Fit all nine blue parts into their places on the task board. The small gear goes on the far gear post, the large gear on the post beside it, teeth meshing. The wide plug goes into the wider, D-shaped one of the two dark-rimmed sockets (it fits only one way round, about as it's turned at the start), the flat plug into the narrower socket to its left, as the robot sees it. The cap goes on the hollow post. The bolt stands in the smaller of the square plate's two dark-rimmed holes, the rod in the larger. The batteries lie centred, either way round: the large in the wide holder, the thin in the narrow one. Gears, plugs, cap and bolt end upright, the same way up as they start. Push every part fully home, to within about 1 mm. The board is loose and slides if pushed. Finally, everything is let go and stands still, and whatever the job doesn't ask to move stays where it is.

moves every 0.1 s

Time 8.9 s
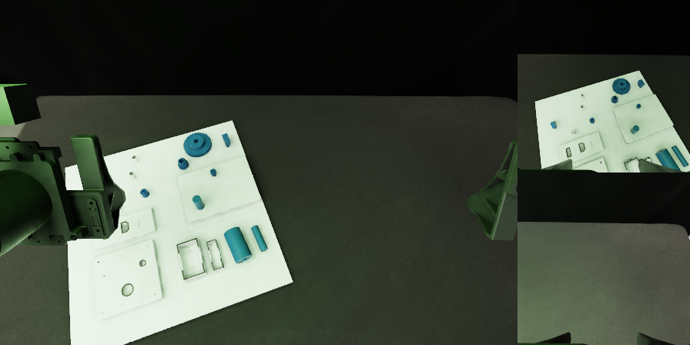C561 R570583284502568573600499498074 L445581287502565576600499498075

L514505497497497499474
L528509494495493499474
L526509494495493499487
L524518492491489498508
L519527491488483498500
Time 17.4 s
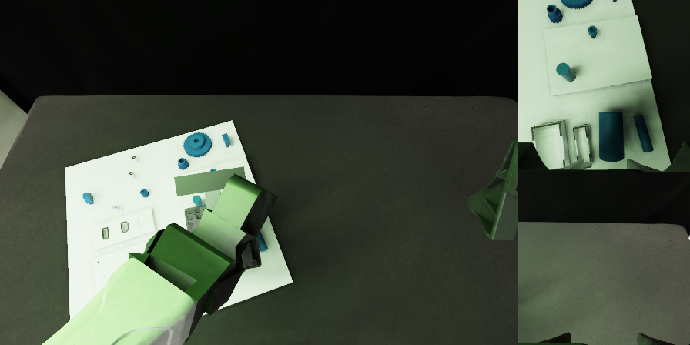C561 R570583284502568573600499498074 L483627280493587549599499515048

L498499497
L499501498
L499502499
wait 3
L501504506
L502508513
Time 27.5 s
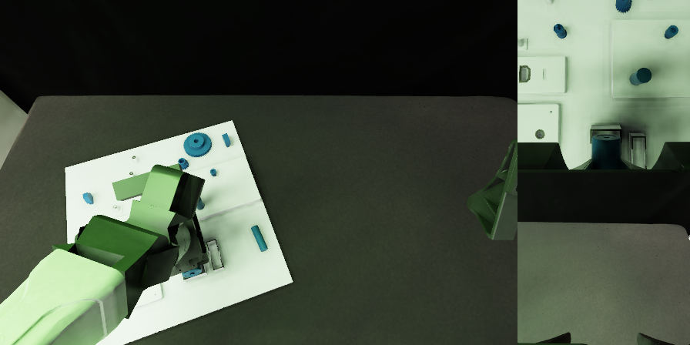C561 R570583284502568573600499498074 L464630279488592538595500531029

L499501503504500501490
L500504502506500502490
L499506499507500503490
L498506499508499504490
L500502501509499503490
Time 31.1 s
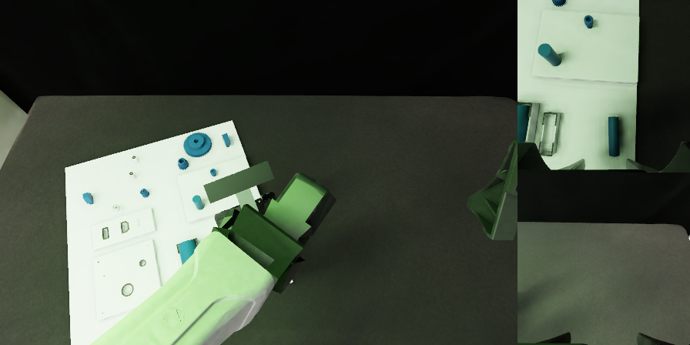C561 R570583284502568573600499498074 L495629282482587546592499538046

L509500502
L506499501
L503498501
L501497500
L501497500
L501497500
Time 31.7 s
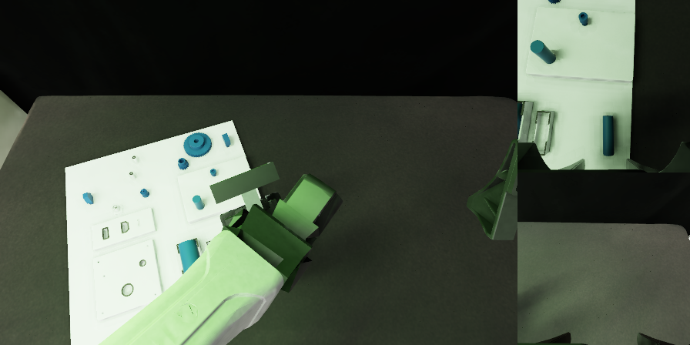C561 R570583284502568573600499498074 L497630282481587546592499539046

L501497500
L501497500
hold
hold
hold
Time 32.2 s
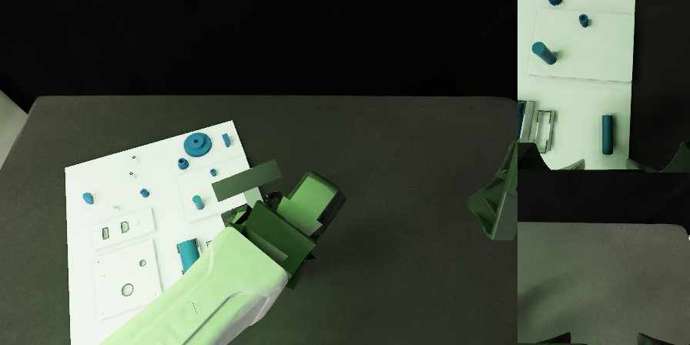C561 R570583284502568573600499498074 L497629282480587545592500539046

hold
hold
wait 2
L498504508500499499482
L496508513500499499482
L495510516500499499493
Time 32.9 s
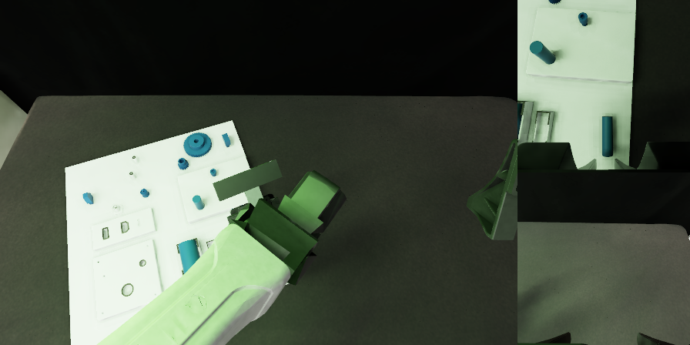C561 R570583284502568573600499498074 L497631283479587545592501540025

L494509517501499499507
L496506516
L499503514502501498500
L500503512502502498500
L500505510501502498500
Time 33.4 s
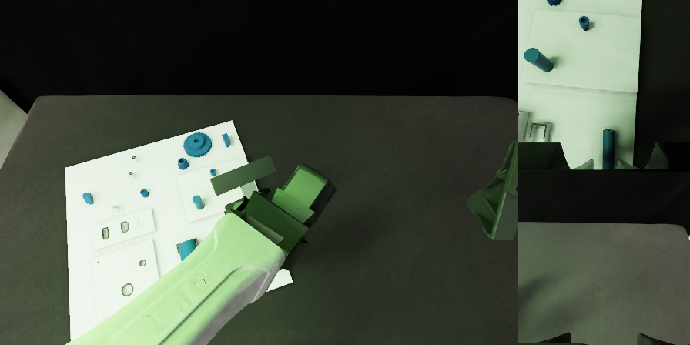C561 R570583284502568573600499498074 L496634286478587545591502541027

L499508509
L499508507
L499507506
L499506504
L499505503
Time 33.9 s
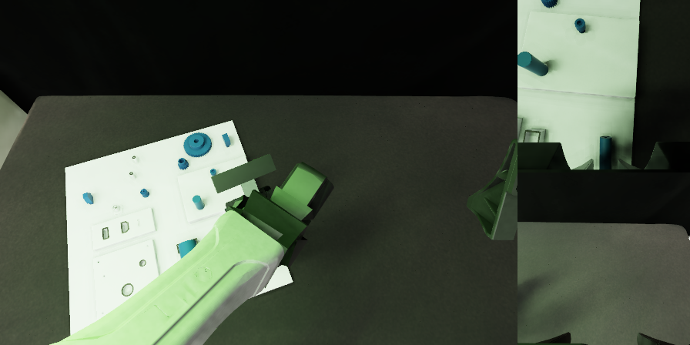C561 R570583284502568573600499498074 L496635288479587545591501541027

L498505502
L498505501
L498505501
L498505500
L498505498
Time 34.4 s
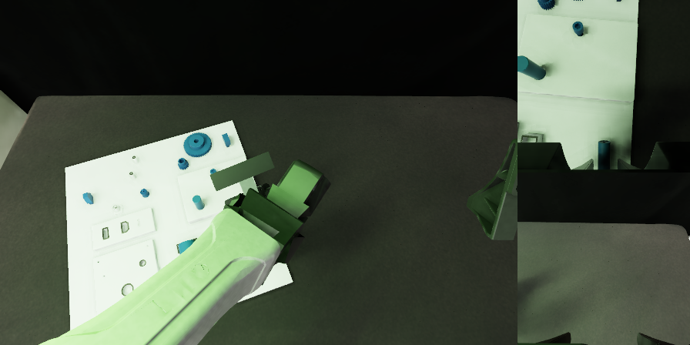C561 R570583284502568573600499498074 L496635289480587546592500540027

L499504497
L500502498
hold
hold
hold
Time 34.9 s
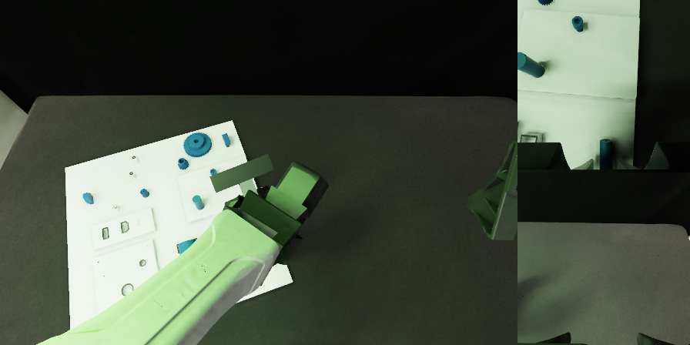C561 R570583284502568573600499498074 L495636289481587545592500540027

L500500500501499500474
L500500500501499500474
L500500500501499500487
L500499500500499500490
L500500500500500500490
L500500500500500500490
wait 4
L495489498
L491478496498501499490
